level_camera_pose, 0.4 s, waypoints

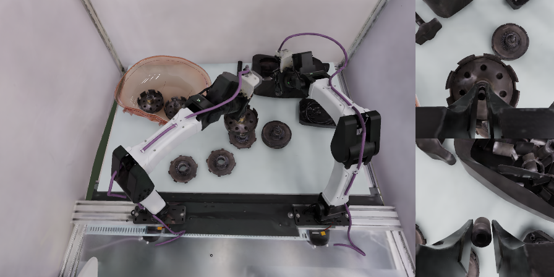R 255 799 652, -29 70 66, 91 -2 42, 26. L 83 686 473, 60 60 53, 66 0 -75, 9. Camera 950, -5 88 46, 100 6 0
R564700413471570566591498542026 L521672368560560553566500425009

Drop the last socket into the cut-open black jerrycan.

R568693434479557580596498526000 L508671380553559562576500435000
